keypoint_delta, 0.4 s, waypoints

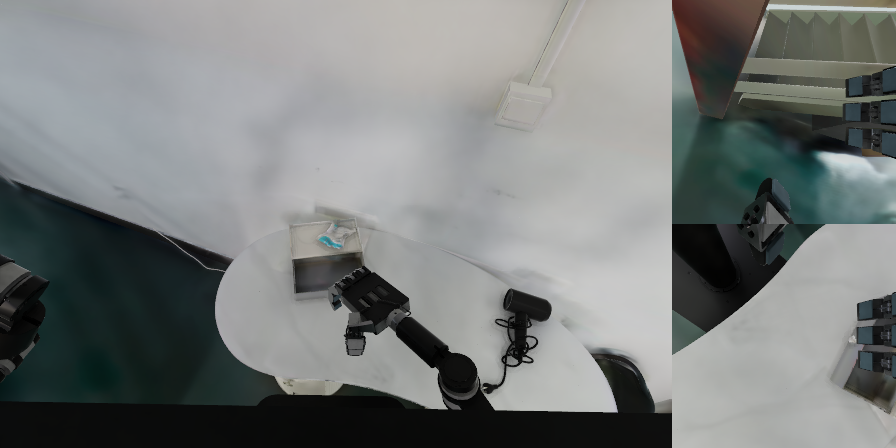R 59 787 306, 10 95 -30, -7 -30 -95, 114, tips -111 -40 144, -161 -173 131, -136 -196 130, -109 -214 123. L -953 784 204, -11 98 -17, -82 -18 -54, 97, tips -111 48 142, -147 159 135, -120 178 135, -95 197 127. Base. Camera 956, 1 77 64, 100 -2 0

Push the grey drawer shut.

R500500500500501499500500500t500500500m500500500r500500500 L549508594469490529494497434t500500500i500500500m500500500 B500500500
